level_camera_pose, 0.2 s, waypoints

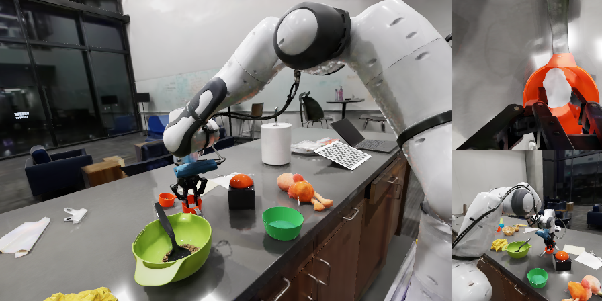R -153 385 728, 0 100 0, -90 0 -44, 30. Camera 413, -2 25 97, 100 7 0
R462596432500600500410500456030

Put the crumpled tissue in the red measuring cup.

R462596432501600500410500456030
